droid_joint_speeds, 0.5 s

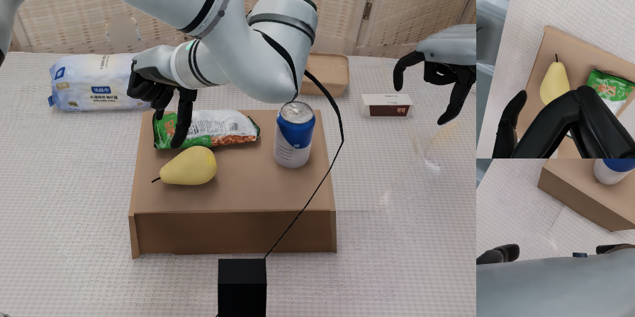R joints 39 -40 17 -92 -118 34 35, 425 -272 255, -18 30 -94, 85 52 0, 79, tips -3 88 132, -11 151 143, -18 80 87, -32 84 75, -49 86 65. L joints -123 -80 -13 -78 -86 87 83, 388 116 231, -15 -7 -99, 89 42 -17, 77, tips 23 80 133, 41 145 145, 31 82 79, 47 86 69, 60 82 58. Camera -65 1 689, 65 1 -76, 2 -100 0

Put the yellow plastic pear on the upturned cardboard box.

[0.00, 0.00, 0.00, 0.00, 0.00, 0.00, 0.00, 0.17, 0.000, 0.000, 0.000, 0.000, 0.000, 0.000, 0.000, 0.000, 0.000, 0.000, 0.000, 0.000, 0.000, 0.000, 0.000, 0.07, 0.25, -0.02, -0.23, 0.01, 0.00, 0.03, 0.20, 0.000, 0.000, 0.000, 0.000, 0.000, 0.000, 0.000, 0.000, 0.000, 0.000, 0.000, 0.000, 0.000, 0.000, 0.000]
